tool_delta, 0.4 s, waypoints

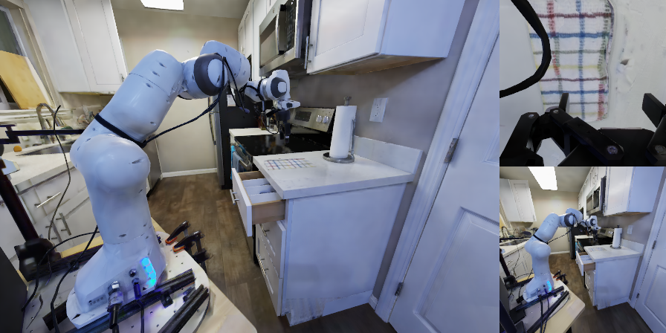R 187 205 960, 11 99 1, -10 0 99, 88. Camera 324, -1 34 94, 100 2 0

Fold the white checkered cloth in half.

R502500497499499499500
